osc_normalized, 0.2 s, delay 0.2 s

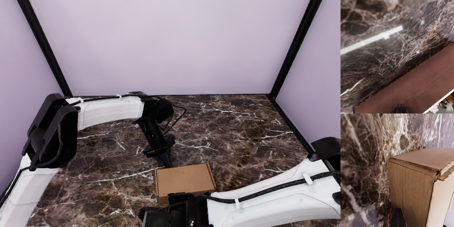R 144 -13 27, 68 12 -72, 72 4 69, 0. L 260 10 47, -43 -41 -81, -10 -86 49, 0. Camera -87 1 580, 76 0 -65, 0 -100 -1

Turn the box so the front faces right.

[-0.018, -0.014, 0.006, 0.000, 0.000, 0.000, 0.99, 0.009, 0.004, -0.018, 0.000, 0.000, 0.000, 1.00]
